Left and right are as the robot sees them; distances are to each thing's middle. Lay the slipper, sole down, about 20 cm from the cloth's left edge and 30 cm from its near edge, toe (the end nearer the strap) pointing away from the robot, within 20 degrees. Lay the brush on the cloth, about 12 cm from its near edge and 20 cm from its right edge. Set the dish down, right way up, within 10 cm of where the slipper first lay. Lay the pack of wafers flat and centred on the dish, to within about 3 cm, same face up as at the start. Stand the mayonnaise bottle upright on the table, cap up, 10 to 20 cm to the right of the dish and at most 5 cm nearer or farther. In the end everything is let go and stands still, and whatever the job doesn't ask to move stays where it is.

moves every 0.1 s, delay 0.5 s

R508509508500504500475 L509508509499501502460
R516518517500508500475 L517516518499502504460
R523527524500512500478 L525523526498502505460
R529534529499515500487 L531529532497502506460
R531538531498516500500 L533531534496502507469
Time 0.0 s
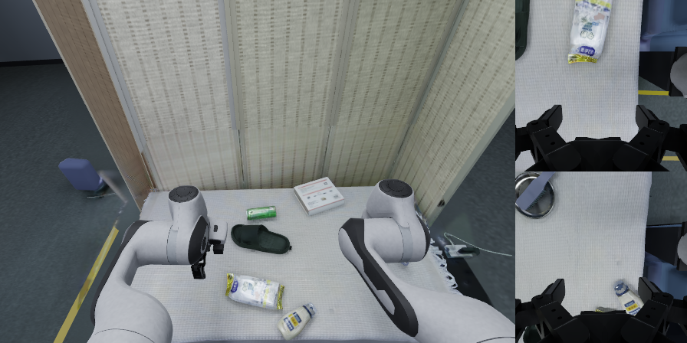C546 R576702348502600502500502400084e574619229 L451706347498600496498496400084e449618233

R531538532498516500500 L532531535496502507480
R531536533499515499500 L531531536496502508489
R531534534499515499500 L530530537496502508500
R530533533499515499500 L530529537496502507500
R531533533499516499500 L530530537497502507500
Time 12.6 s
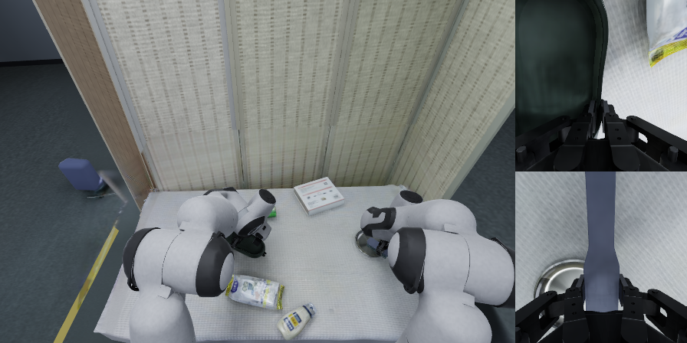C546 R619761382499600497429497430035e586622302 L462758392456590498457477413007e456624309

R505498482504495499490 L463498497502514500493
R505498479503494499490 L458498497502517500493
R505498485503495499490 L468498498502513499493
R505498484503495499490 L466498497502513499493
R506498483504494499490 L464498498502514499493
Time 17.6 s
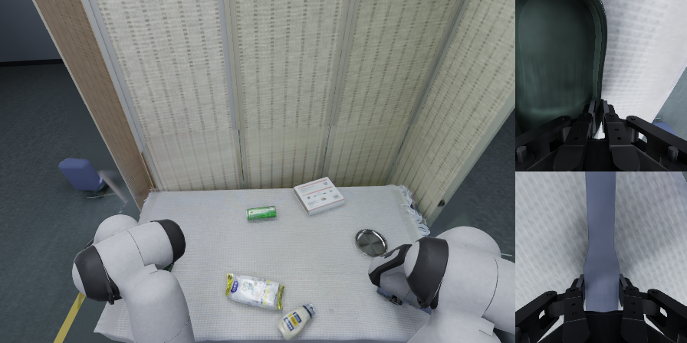C546 R622775344500600500447500415035e589618293 L375770380476590536403479486007e430633318

R499498499
R499498499
R499498499
R499498499
R499498499
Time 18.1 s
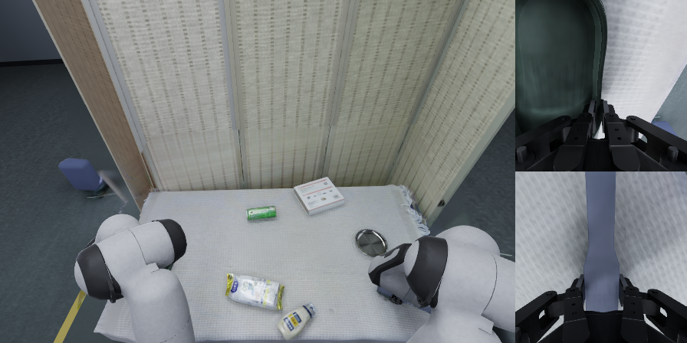C546 R622775344500600500447500415035e589618293 L374770381475590536403479486007e431634318

R499498499500500500517 L499500499499500500523
R499498499500500500517 L499500499499500500523
R499499499500500500517 L500500499499500500522
R499499499500500500511 L501501499499500500513
R498500498 L502501499
R498500498 L503501500
R498500498 L503500500
R499500498 L502500500
hold
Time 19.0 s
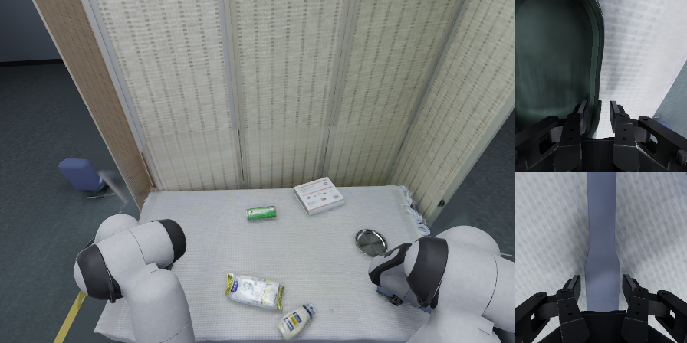C546 R622774345500600501447500415052e589618293 L373770380475590536403478486030e430634318

hold
hold
hold
R500478501 L506477492
R500455501 L512457483
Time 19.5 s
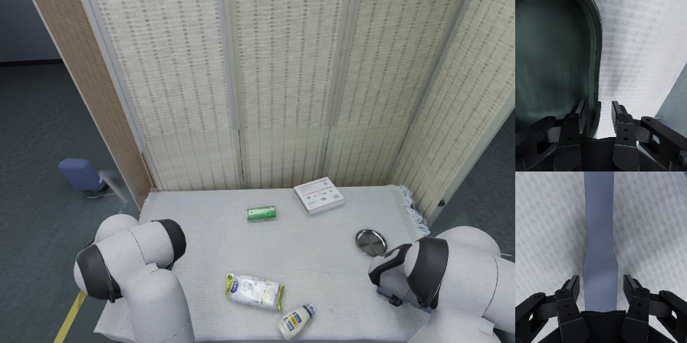C546 R622774344500600500447500415052e588617292 L374771380475590535403478487030e430633318

R502443515499505501500 L514442482502499500500
R501452515499506501500 L510441482502499500500
R503454527499510502500 L509443485502498500500e500459416
R503473520498507502500 L509453479499500499500e511467428
R506488529496510502500 L518468477496496497500e525474446
R509500537495512503500 L527480474493492495500e535479460
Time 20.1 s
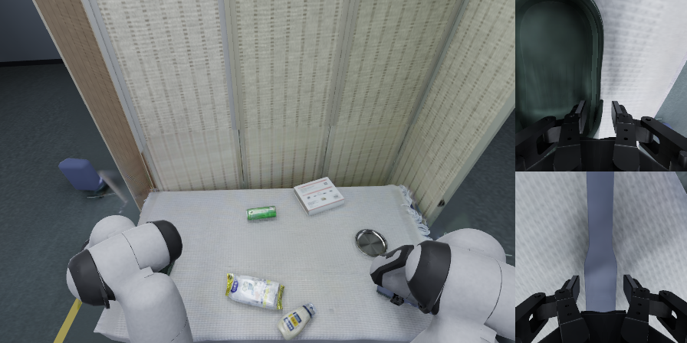C546 R622768345499600500447499415052e587616287 L376766379476591535403479487030e429629311

R510507547495515504500 L536488472491489493500e540482470
R508510540495512504500 L532493478493492495500
R508514544495513504500 L531497482494492495500
R508516547494514504500 L529502484494490495500
R508516553494516505500 L530506485494486493500
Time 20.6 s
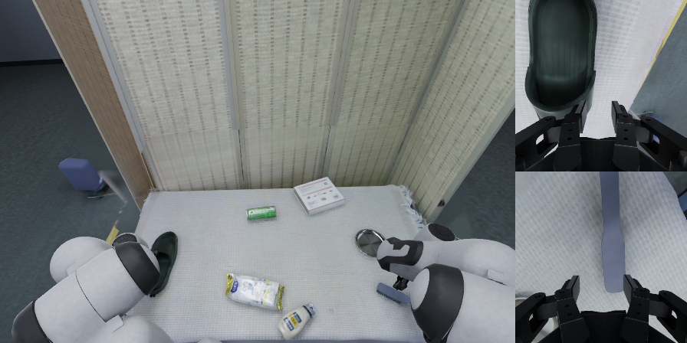C546 R623755352498600500439499421052e584613279 L377749378474590535404480480030e429618290

R506514543495512504500 L525506489496489494500
R507515546496513504500 L527505491496488494500
R507515548495514505500 L528505490496486494500
R507515553495516506500 L532506489495484493500
R506514544496512505500 L526504491496488494500
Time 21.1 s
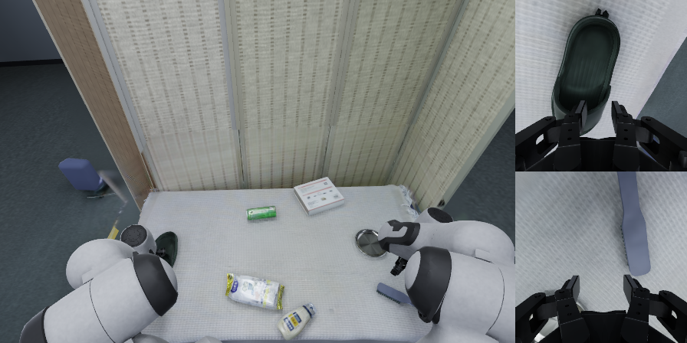C546 R626756367494600498426494433052e586617290 L388748372476594523406484469030e438614284

R506515546496512504500 L528504491496488494500
R506516548496514505500 L528505490496487494500
R506516551496515505500 L530506490495485493500
R505515545496512505500 L526505492496488494500
R504515541496511504500 L524504493497490495500
